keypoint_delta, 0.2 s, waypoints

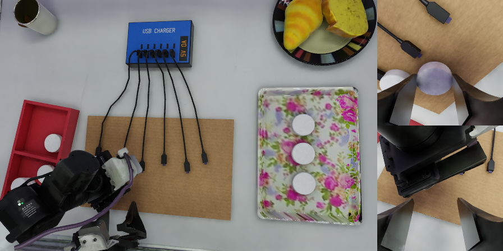R -287 635 -120, -23 38 90, 97 0 24, 65. L -323 673 -59, 25 95 19, 54 2 -84, 48. Camera 705, -19 98 11, 98 19 0

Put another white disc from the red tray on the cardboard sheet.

R498499500499501500509500500 L501510498500496507518500485
